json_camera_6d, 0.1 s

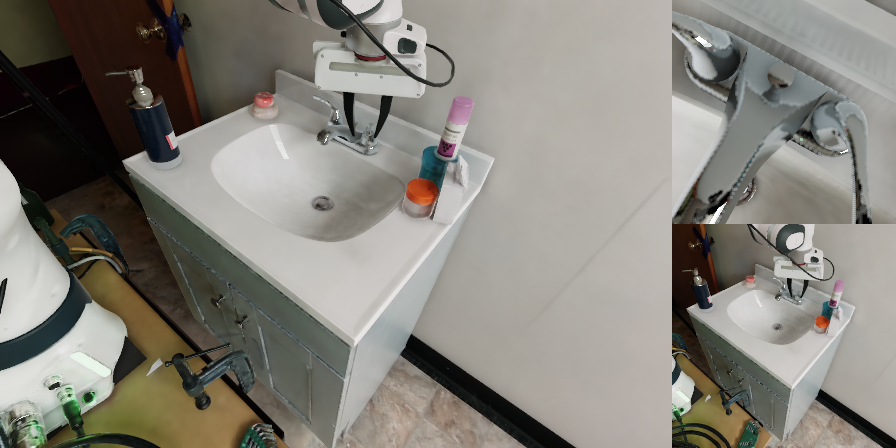R 62 -195 702, 1 65 76, 98 14 -13, 39. Camera 453, 5 -70 -72
{"arm": {"position": [0.062, -0.195, 0.702], "rotation": [0.185, -0.745, 0.641, 0.983, 0.135, -0.127], "gripper": 0.039}}

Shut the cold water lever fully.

{"arm": {"position": [0.069, -0.194, 0.717], "rotation": [0.176, -0.760, 0.626, 0.984, 0.114, -0.138], "gripper": 0.040}}
